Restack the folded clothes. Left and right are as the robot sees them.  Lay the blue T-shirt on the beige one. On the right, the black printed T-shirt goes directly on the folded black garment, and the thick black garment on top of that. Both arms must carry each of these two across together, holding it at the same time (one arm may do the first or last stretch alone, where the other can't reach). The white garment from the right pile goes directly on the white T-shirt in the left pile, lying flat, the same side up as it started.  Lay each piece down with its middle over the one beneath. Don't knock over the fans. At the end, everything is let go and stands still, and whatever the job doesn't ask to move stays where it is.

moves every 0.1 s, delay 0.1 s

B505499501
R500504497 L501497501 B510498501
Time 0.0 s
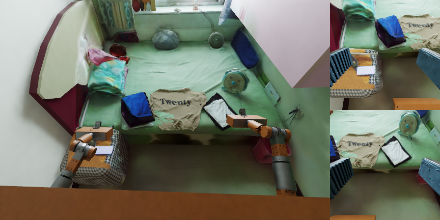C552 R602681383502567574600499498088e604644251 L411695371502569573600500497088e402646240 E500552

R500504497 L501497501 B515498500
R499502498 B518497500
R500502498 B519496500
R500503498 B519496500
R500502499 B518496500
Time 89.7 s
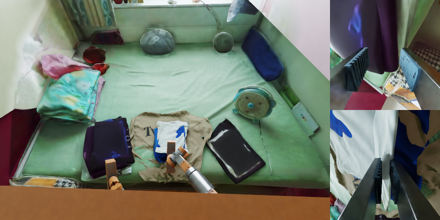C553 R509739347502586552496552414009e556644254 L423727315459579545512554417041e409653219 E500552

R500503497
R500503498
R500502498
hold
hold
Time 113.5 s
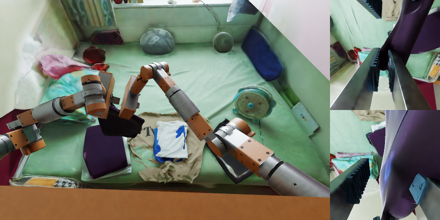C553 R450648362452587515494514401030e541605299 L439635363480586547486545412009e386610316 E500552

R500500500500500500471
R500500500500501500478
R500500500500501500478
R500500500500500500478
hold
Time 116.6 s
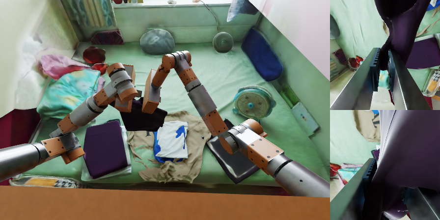C553 R477645366463592514495514401023e552610303 L464632368492588547491546412009e417620312 E500552

R514498504500500498490 L512499503e517503497
R510499502e499501499 L510500501499500498492
R510499503500500499490e499502498 L510499502
R512499502500500499490 L511499503500500498492
R514499503500500498490 L513499504
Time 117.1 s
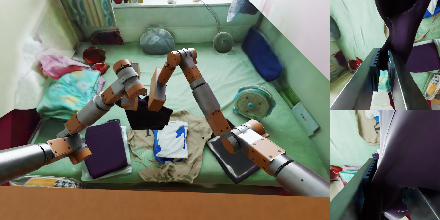C553 R484644368466593514495514401023e554610303 L470632369494589546492546411009e423620311 E500552

R514498504 L513499503500499498492
R514498504500500498490 L512499503e514501497
R514498504 L512499503500500498492e514501497
R514498504500500498490 L513499503
R510499503e498501498 L509500502
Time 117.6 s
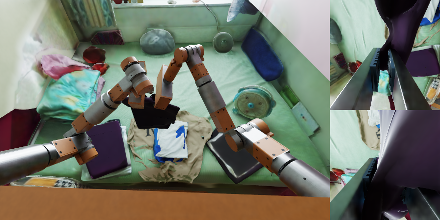C553 R491643369469594514496514401023e557610305 L477631371497589546494546411009e428619311 E500552

R511499503500500498490e497502497 L510500502500500498492
R512499502 L512500503
R513498503500500498490 L512499503500500498492
R514498504 L512499503
R514498504501500498490 L513500503500500499492
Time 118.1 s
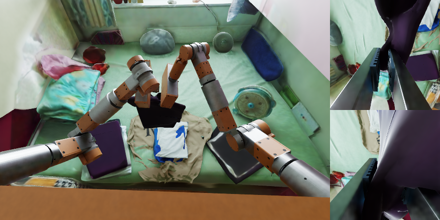C553 R498642371472595514497514401023e559611305 L484631372500589546496546411009e433618311 E500552

R514499504 L513500503500499498492
R514499504500500498490 L513499503
R511499502e498501499 L509499502
R510499502e497501498 L509499502500500498492
R511500502500500499490 L511500503e510501497
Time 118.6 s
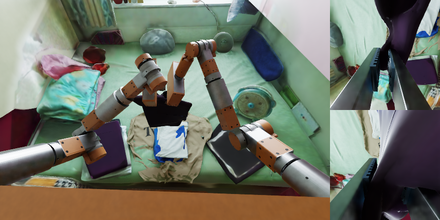C553 R505641372475596514497514401023e561611306 L490631373502589546497546411009e437616311 E500552

R513499504 L512500503500500498492e511500497
R514499504500500498490 L513501503
R514499503 L513500503500500498492
R515499504500500498490 L513500503
R514499504500500498490 L513500503500500498492
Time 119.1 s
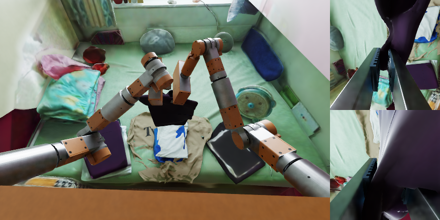C553 R512641373478596514498514401022e563611307 L497631374505589546499546411009e441615310 E500552

R510499503e498500499 L508500502
R510499503500500498490e497500498 L508500502
R511499502 L511500503500500499492
R514499503500500498490 L513500503500500498492
R515499504 L513500503
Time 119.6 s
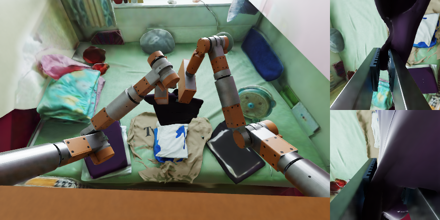C553 R518641374481597514498514401022e565611307 L502631376508589546500546411009e444613310 E500552

R515499504500500498490 L513500503500500498492
R514499504 L513500503
R514498504500500498490 L512500503500499498492
R511499503e499501499 L508500503e499494505
R510499503501500499490e498501498 L509500502e498494506
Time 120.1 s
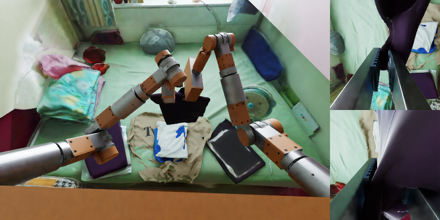C553 R525640376484598513499513401022e568611309 L509630377511588546502546411009e448611310 E500552

R511499502500501499490 L511500503500501499492
R514499503500500498490 L513500504500500498492
R514499504 L513500503
R514499504500500498490 L513500503500500498492
R514499504 L513500503
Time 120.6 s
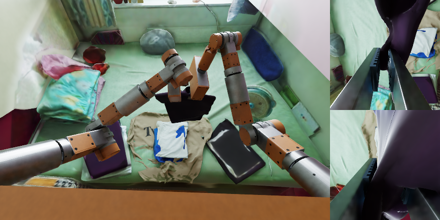C553 R532639377487598514499514401022e570611309 L516630379513588546503546411009e450608311 E500552

R514499504500500498490 L512500503500500498492
R511499502 L509500502e499494505
R511499503500500498490e499500499 L509500502500500499492e499493506
R513499504e499500500 L511500504500500499492
R513499503500500499490 L512500503500500498492
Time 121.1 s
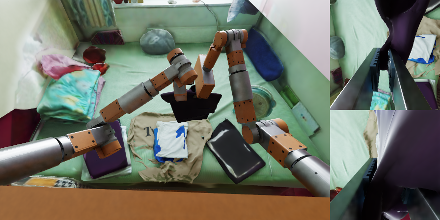C553 R538639379490599513499513401022e572610310 L522630380516587546504546411009e452605312 E500552

R514499503500500498490 L513500503
R514498504 L513501503500500499492
R514499504500500498490 L512500503500500498492
R513499503 L511500503e501492504
R511499503501500498490 L510500502e500491505
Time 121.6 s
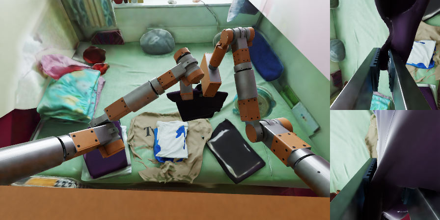C553 R545638380493599513500513401022e575610311 L529630381519587545506545411009e455603312 E500552

R510499503e499500500 L508500503500500499492
R509499502e498500500 L508500503
R508500502500500499490 L507500502500500499492
R508499502 L507500501
R507499502 L506501501
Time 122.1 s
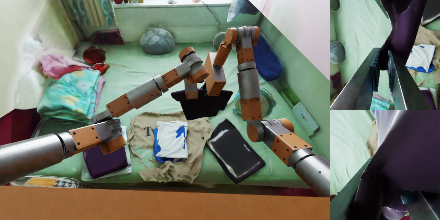C553 R550638381495599514500514401022e576610311 L533630382521587546507545411009e456599313 E500552

R507500502500500499490 L505501502500500499492
R506499502 L505500501e498495504
R505499501 L504500501e498494504
R504500501500500499490 L504500502
R504500501e495499499 L504500501500499499492
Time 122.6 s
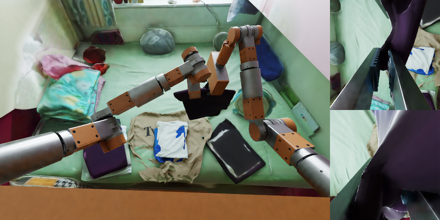C553 R553638381496599514500514401022e577609311 L536630383522586546507545411009e457597314 E500552

R504500501e495500499 L503500501
R503500501 L502501501
R503500501 L502500500
R502499501 L502500500
R503499501 L503500501
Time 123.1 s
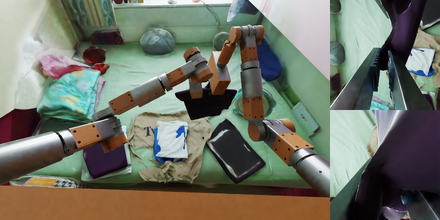C553 R554638382497599513500514401022e577609311 L538630383522586546508545411009e458597313 E500552

R504500501500500499490 L503501501500500499492
R504500501 L503501501
R504500501 L503501501
R504500501e495500499 L503500501
R503499501e494500499 L502500501e498496503
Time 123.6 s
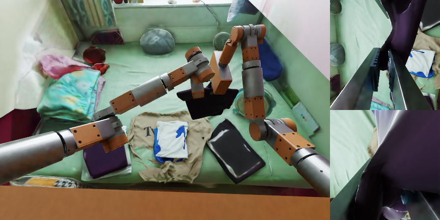C553 R557637382498599513501513401022e577609311 L540630383523586546508545411009e459596314 E500552

R501499501 L502500500e498496503
hold
hold
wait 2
L500501500499500499509
hold
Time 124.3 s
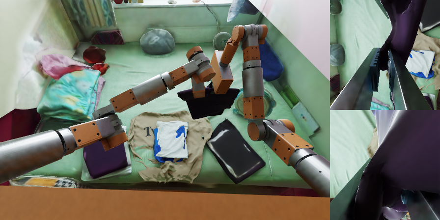C553 R557637382498599513501513401022e576609311 L540630384523586545508545411010e459594314 E500552

hold
hold
hold
L499500500500500500514
L499500500500500500511
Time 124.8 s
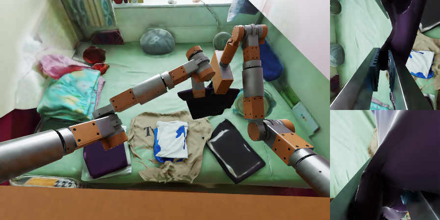C553 R557637382498599513501513401022e576609311 L540630384524586546509545411015e459594314 E500552

hold
hold
hold
hold
L499496497500500501512
L498491495500500501512
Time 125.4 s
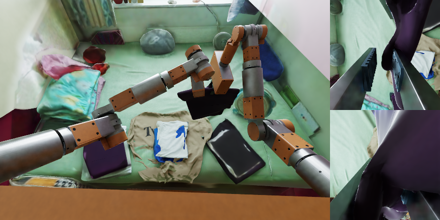C553 R557637382498599513501513401022e576609311 L539628384523586546509545411029e458594315 E500552

L494478488500501500515
L492466481500500499510
L493470484501500499508
L495477489
L497489495
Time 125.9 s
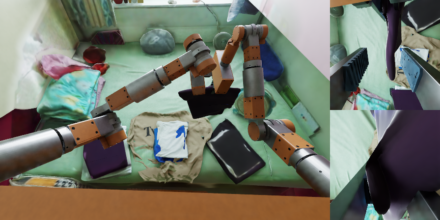C553 R558637383499599514499514401022e577609311 L536616375524586545507545411045e458594315 E500552

L499497499
hold
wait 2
R501500501e499500500
R504499506501499501490e500499501
R509498512502497503490e501497502
